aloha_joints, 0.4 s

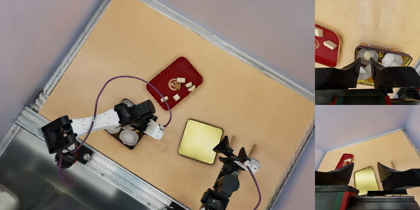R joints 2 58 35 12 -1 20, 361 -277 235, 98 6 -20, -2 -94 -34, 81. L joints -37 96 60 -34 15 47, 264 83 59, 10 -42 -90, -99 -8 -7, 33. Camera 183 -42 1485, 12 8 -99, 52 -85 0
[-0.645, 1.674, 1.045, -0.590, 0.266, 0.821, 0.41, 0.030, 1.014, 0.612, 0.206, -0.024, 0.345, 1.00]

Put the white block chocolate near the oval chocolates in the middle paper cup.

[-0.622, 1.635, 1.183, -0.652, 0.203, 0.593, 0.41, 0.030, 1.014, 0.612, 0.206, -0.024, 0.345, 1.00]
